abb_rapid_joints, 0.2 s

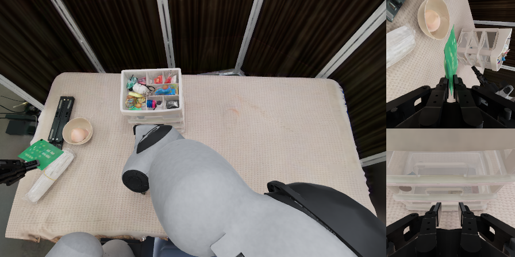R joints 62 20 -20 -130 -94 161 85, 450 129 103, 66 4 -75, 6 -100 1, 28. L joints 69 9 -1 -137 -46 99 12, 294 513 181, 49 -71 -51, 35 -39 86, 7. Camera 176 -26 847, 37 3 -93, 4 -100 -1
T_ROB_R: MoveAbsJ [62.4,20.4,-20.4,-129.8,-93.9,160.8,84.9], vmax, fine, tool0;
T_ROB_R: g_MoveTo 27.7;
T_ROB_L: MoveAbsJ [69.1,8.8,-1.1,-136.7,-46.5,99.3,12.3], vmax, fine, tool0;
T_ROB_L: g_MoveTo 6.8;

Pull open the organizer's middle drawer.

T_ROB_R: MoveAbsJ [60.6,24.4,-20.0,-125.5,-90.7,163.1,81.7], vmax, fine, tool0;
T_ROB_R: g_MoveTo 27.9;
T_ROB_L: MoveAbsJ [60.9,2.1,-6.4,-137.3,-47.5,104.6,-10.7], vmax, fine, tool0;
T_ROB_L: g_MoveTo 0.3;
